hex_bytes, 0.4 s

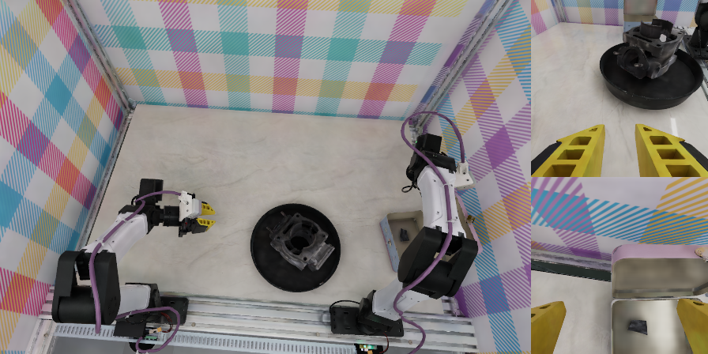R 510 818 387, 66 75 -1, 9 -9 -99, 92. L -145 868 341, 93 35 11, 12 -1 -99, 24. Camera 1000, 1 88 48, 100 -1 0

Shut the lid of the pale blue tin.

7FD8028098107FD7FA000800800800800800800BE1
